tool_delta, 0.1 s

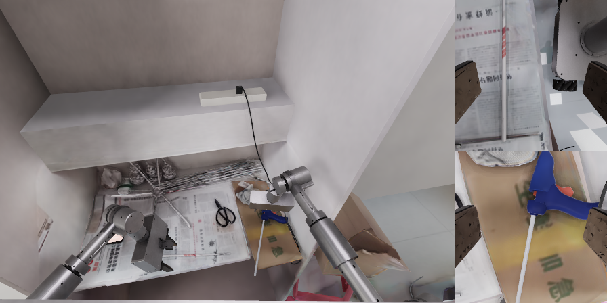R 162 765 490, 4 94 34, 100 -1 -10, 78. L -195 787 312, 34 94 1, 4 0 -100, 78. Base. Camera 900, 1 68 74, 100 -1 0

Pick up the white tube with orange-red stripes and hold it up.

R500500500 L500500500500500500499 B509503498
